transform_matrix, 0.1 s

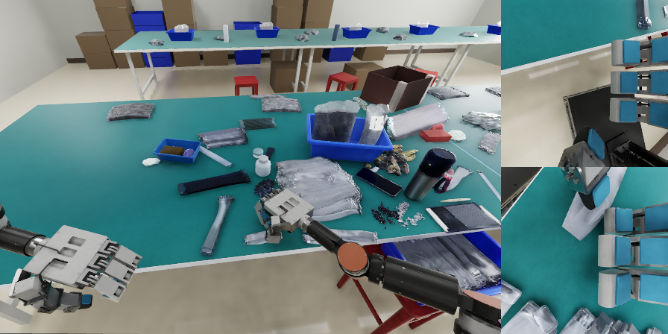R 543 -60 3, -6 3 -100, -99 -9 6, 0, tips -98 -74 129, -83 -87 117, -51 -88 92, -26 -104 89. L 310 350 81, 4 -3 -100, 31 -95 4, 18, tips -99 69 133, -89 99 125, -63 115 123, -36 126 115. Base. Head 0 41. Camera 126 1 652, 75 0 -66, 0 -100 1
right matrix: 0.086 -0.994 -0.060 0.543 -0.995 -0.088 0.035 -0.060 -0.040 0.057 -0.998 0.003; gripper: 0.000; thumb: -0.098 -0.074 0.129; index: -0.083 -0.087 0.117; middle: -0.051 -0.088 0.092; ring: -0.026 -0.104 0.089
left matrix: 0.950 0.310 0.037 0.310 0.312 -0.950 -0.032 0.350 0.025 0.042 -0.999 0.081; gripper: 0.018; thumb: -0.099 0.069 0.133; index: -0.089 0.099 0.125; middle: -0.063 0.115 0.123; ring: -0.036 0.126 0.115
base: 0.000 0.000 0.000
head: 0.000 0.717

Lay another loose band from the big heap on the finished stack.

right matrix: 0.086 -0.994 -0.060 0.542 -0.995 -0.088 0.035 -0.060 -0.040 0.057 -0.998 0.003; middle: -0.050 -0.087 0.090; ring: -0.026 -0.103 0.087
left gripper: 0.019; thumb: -0.099 0.070 0.133; index: -0.089 0.099 0.124; middle: -0.063 0.114 0.123; ring: -0.035 0.126 0.115
